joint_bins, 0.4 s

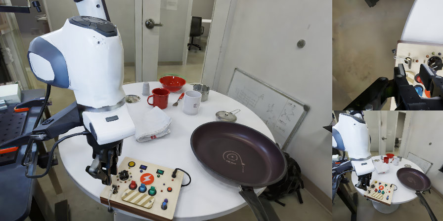R joints -22 30 -10 -142 23 171 -17, 353 -268 96, -1 0 -100, 61 79 -1, 28. Camera 322 -597 474, 40 76 -51, 90 -42 7

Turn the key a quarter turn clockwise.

129 128 128 128 129 128 128 81
